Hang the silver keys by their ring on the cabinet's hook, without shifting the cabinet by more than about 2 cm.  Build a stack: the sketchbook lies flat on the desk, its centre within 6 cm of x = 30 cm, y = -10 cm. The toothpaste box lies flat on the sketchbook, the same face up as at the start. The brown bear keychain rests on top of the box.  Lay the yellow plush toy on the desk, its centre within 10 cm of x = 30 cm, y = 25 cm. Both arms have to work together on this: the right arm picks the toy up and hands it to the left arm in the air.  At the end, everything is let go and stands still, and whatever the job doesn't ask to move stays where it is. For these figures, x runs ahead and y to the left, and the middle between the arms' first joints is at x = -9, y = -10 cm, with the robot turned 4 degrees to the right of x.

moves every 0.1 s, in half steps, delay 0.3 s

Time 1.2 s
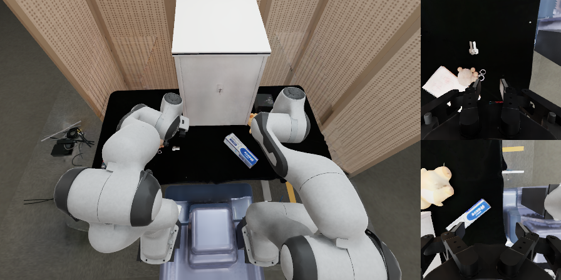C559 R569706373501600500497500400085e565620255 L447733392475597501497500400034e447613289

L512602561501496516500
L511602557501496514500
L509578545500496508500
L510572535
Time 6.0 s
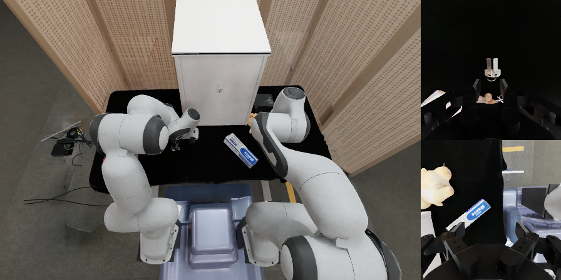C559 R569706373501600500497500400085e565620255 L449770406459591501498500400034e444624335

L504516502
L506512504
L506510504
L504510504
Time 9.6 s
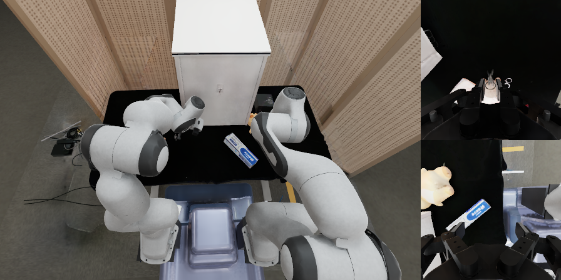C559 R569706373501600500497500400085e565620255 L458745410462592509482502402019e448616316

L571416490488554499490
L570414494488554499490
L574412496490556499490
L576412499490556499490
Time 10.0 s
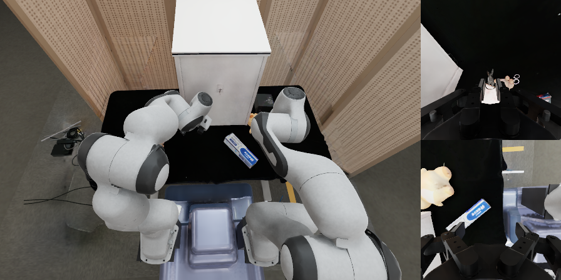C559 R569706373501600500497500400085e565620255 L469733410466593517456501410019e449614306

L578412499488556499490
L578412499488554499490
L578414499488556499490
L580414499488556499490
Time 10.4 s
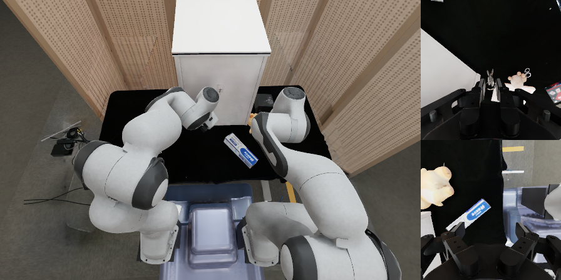C559 R569706373501600500497500400085e565620255 L480721411473593524434500425019e450613299

L580416499488556497490
L580416501488556497490
L578416501488556497490
L578416505488556499490
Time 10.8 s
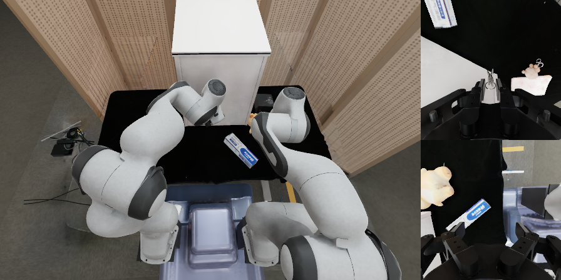C559 R569706373501600500497500400085e565620255 L492709413481594529416500445019e450613295

L580416507488556499490
L577418517488556497490
L577422527486554497490
L558444538486540497490
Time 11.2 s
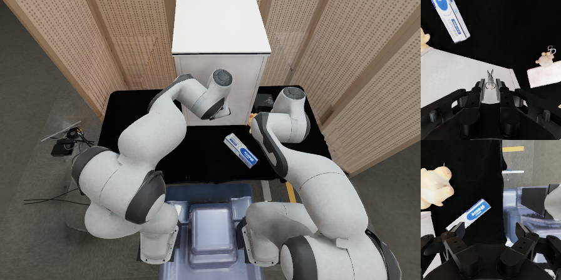C559 R569706373501600500497500400085e565620255 L503697414489594532405500469019e450613294

L540464542488528499490
L528482540488518499490
L522492533488514499490
L519496521488512499490
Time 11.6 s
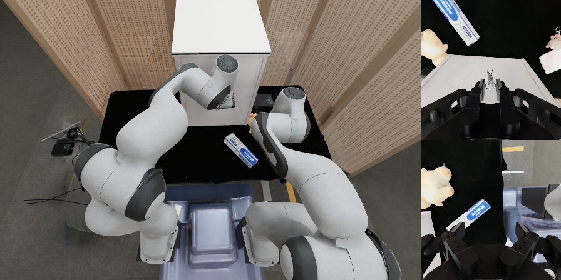C559 R569706373501600500497500400085e565620255 L512686418497594533400500490019e450613296

L517494517490510499490
L513492515490508499490
L511492515492508500490
L509492515492508500490
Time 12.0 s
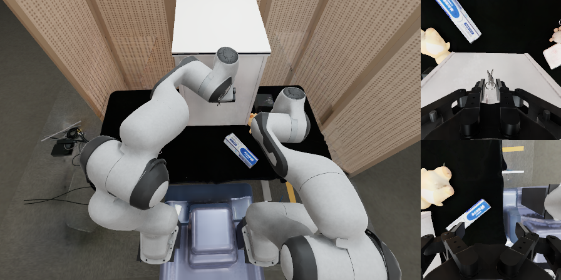C559 R569706373501600500497500400085e565620255 L513685423498595532400500494019e451613302

L509492517492508502490
L509494513492508502490
L508494508492506502490
L508496504492506502490
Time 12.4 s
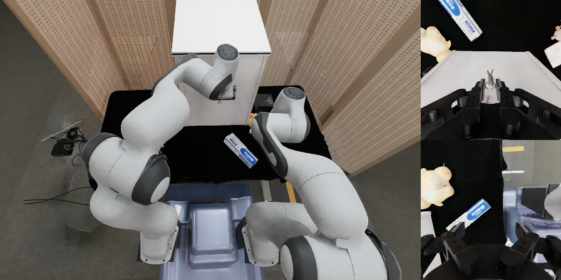C559 R569706373501600500497500400085e565620255 L514684425499595531400500495019e451614304

L506496502492506502490
L506494500494508502490
L504494498494508502490
L506496498494506500490
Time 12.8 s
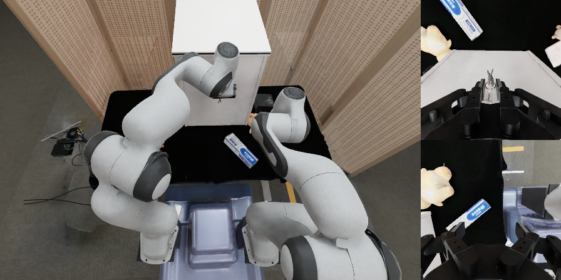C559 R569706373501600500497500400085e565620255 L514684427499595530400501495019e452614306

L506498498496504500490
L506500498
L506502498
L504502496
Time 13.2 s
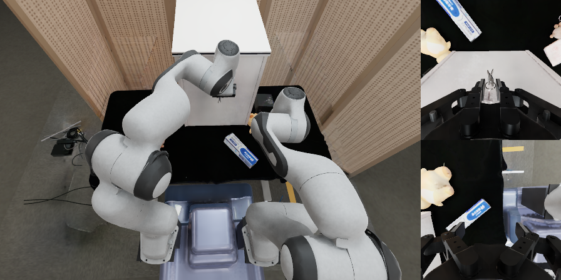C559 R569706373501600500497500400085e565620255 L514683427498596529400499497019e452614307

L502500496
hold
hold
hold
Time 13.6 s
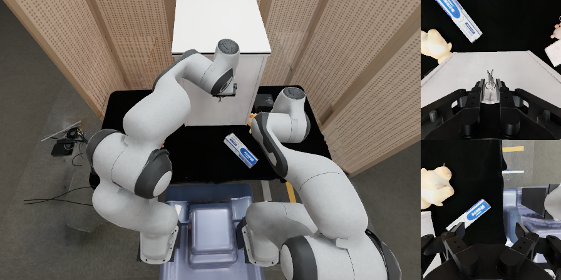C559 R569706373501600500497500400085e565620255 L515683427499596528400500498019e452614308

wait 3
L496506506
L495512512
L495520520
L494524526
L494522526
L496518530
L498512534
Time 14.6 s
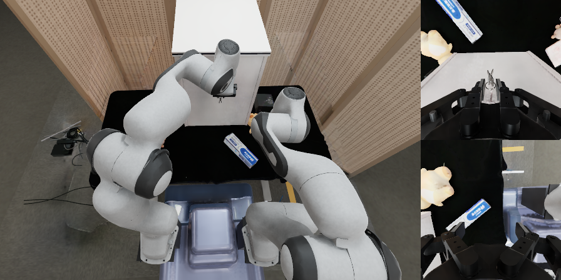C559 R569706373501600500497500400085e565620255 L515684427499596527400500498019e452615308

L498508532
L498506534
L498506536
L498506536
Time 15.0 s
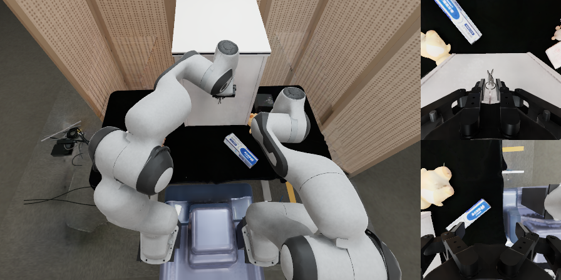C559 R569706373501600500497500400085e565620255 L515687428499597526400500497019e453615310

L498508538
L496506534
L496506530506502500490
L496504528506502500490
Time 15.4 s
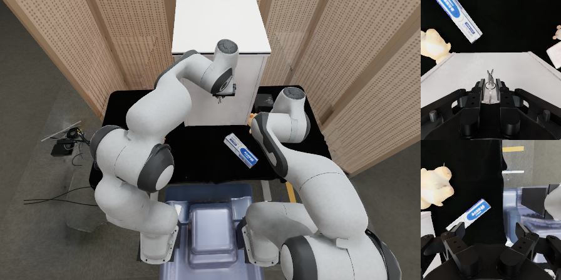C559 R569706373501600500497500400085e565620255 L515687430499597525400500497019e453615312

L496502526506502500490
L497502524506502500490
L495502524506502500490
L495504520506502502490
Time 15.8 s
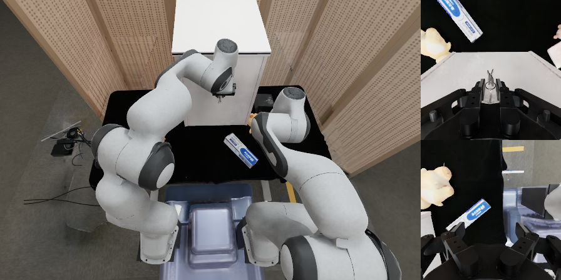C559 R569706373501600500497500400085e565620255 L515688431500597525400500497019e453616313

L497504514
L500502508
L502500504
L502498504
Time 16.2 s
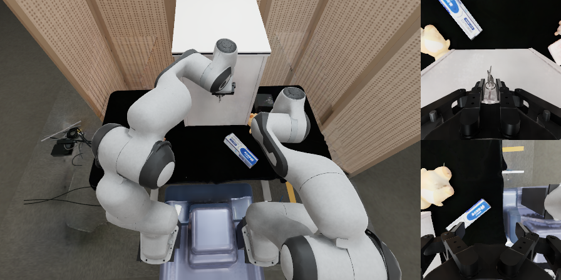C559 R569706373501600500497500400085e565620255 L514688433499596527400500498019e453616313

L502498502
hold
hold
hold
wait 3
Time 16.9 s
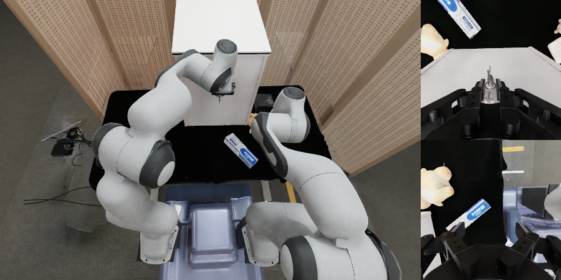C559 R569706373501600500497500400085e565620255 L514688433499596527400499498019e453616314

hold
L498502496
L498502496
L498502496
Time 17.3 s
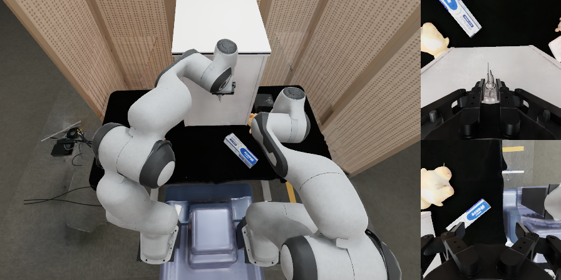C559 R569706373501600500497500400085e565620255 L515688434499596529400500499019e453616314

L498502496
L498502496
L498504496
L498508496
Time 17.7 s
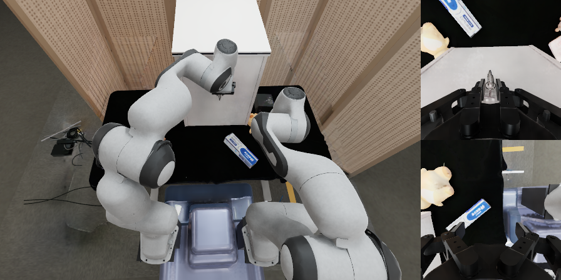C559 R569706373501600500497500400085e565620255 L515688434499596528400500499019e453616314

L498510498
L500512498
L500508496
L500506496
L500502496500498500526
L500502496500498498526
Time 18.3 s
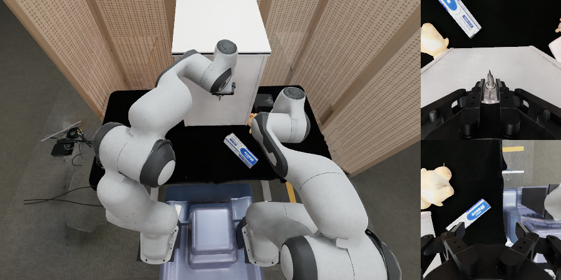C559 R569706373501600500497500400085e565620255 L515689434499596528400499499019e453616315

L500500496500498500526
L500500496500498500518
L500500496500498500510
hold
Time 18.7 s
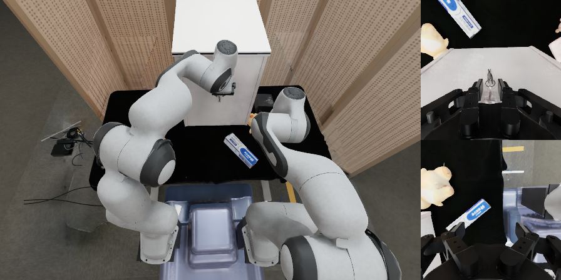C559 R569706373501600500497500400085e565620255 L515689434499596528400499498031e453616315

hold
hold
hold
hold
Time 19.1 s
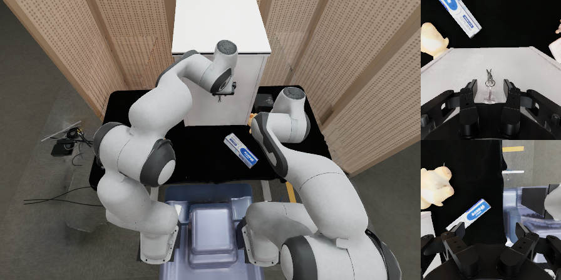C559 R569706373501600500497500400085e565620255 L515689434499596528400500498045e453616315

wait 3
L499496476
L499492454
L498488426
L498484404
L495486418
L479496415498486496540
L463508414498472494540
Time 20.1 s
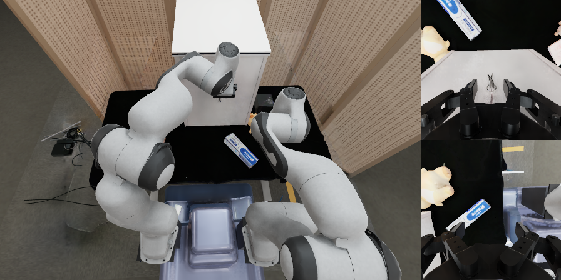C559 R569706373501600500497500400085e565620255 L515689430498596528400499498045e453615311

L448524427496460492537
L439534440496454492528
L434540460497450490520
L431542476499448490512
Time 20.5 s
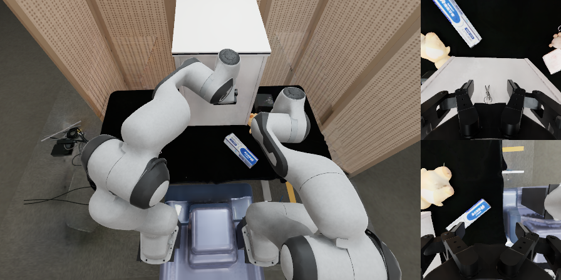C559 R569706373501600500497500400085e565620255 L514687420497596528400499493056e451613302

L433544486499446490500
L436544492501446488500
L438542492501448488500
L438542494501448488500
